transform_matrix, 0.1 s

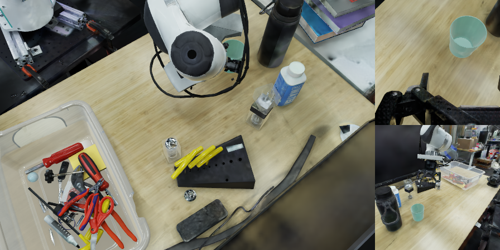R 585 207 148, -26 55 -80, 90 43 0, 87. Camera 890 -225 823, -31 33 -89, 73 69 1
matrix: -0.347 0.901 -0.262 0.585 0.716 0.435 0.547 0.207 0.606 0.002 -0.795 0.148; gripper: 0.087

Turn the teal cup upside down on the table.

matrix: -0.333 0.866 -0.372 0.591 0.582 0.499 0.642 0.262 0.742 -0.003 -0.670 0.119; gripper: 0.088
